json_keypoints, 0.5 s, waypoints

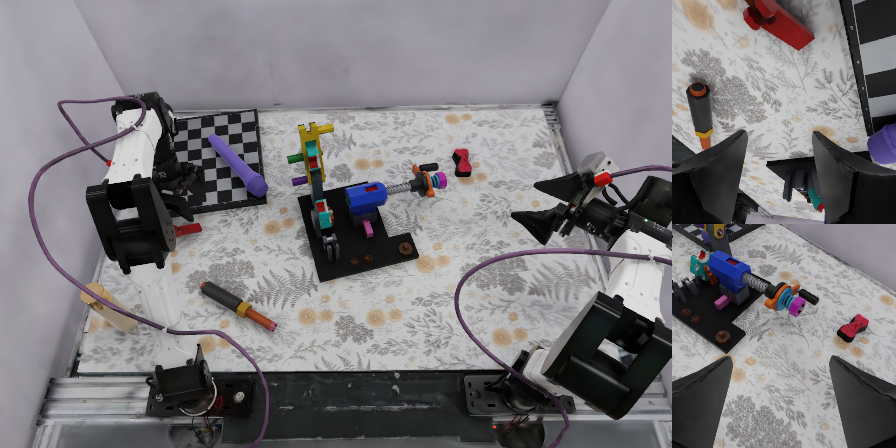R 303 -321 236, 65 75 -11, 76 -65 3, 79. L 378 350 115, -16 3 -99, 95 -26 -16, 56. Camera -181 24 963, 51 2 -86, 0 -100 -2
{"right": {"points": [225.4, -411.7, 249.5, 265.6, -289.2, 234.2, 340.8, -353.5, 237.6]}, "left": {"points": [397.8, 345.9, 233.4, 414.4, 339.9, 108.8, 342.4, 359.4, 121.2]}}

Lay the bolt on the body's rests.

{"right": {"points": [224.7, -411.9, 243.8, 262.5, -287.9, 233.8, 339.3, -351.5, 233.2]}, "left": {"points": [391.1, 368.1, 198.8, 394.7, 427.0, 87.7, 324.3, 401.2, 97.5]}}
